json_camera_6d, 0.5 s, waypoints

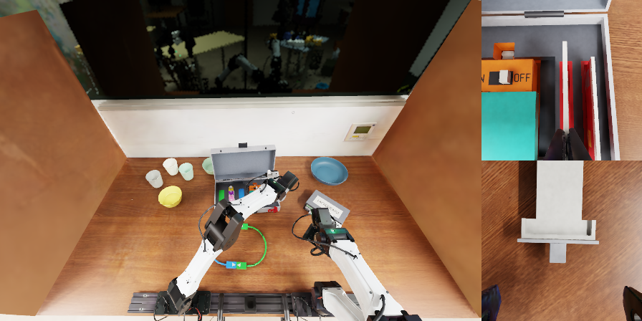R 327 333 764, 28 42 86, 74 47 -47, 77. L 147 151 928, -3 8 100, 100 -6 3, 3. Camera 878, -2 -68 -74
{"right": {"position": [0.327, 0.333, 0.764], "rotation": [0.607, -0.774, 0.181, 0.745, 0.474, -0.470], "gripper": 0.077}, "left": {"position": [0.147, 0.151, 0.928], "rotation": [-0.062, -0.995, 0.083, 0.998, -0.060, 0.031], "gripper": 0.003}}

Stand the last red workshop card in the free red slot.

{"right": {"position": [0.326, 0.332, 0.765], "rotation": [0.607, -0.774, 0.181, 0.745, 0.474, -0.470], "gripper": 0.077}, "left": {"position": [0.147, 0.158, 0.934], "rotation": [-0.062, -0.995, 0.084, 0.998, -0.059, 0.034], "gripper": 0.000}}
